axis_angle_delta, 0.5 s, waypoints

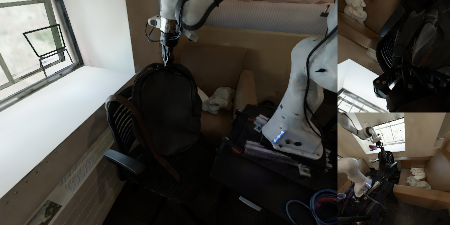R 546 93 266, 17 -6 -98, -72 67 -17, 8. Camera 124 689 588, 43 -64 -64, -82 -57 1

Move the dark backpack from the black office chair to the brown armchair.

position: -4.3 -2.3 9.0; rotation: -0.02 0.01 -1.00 14.6; gripper: 0.0
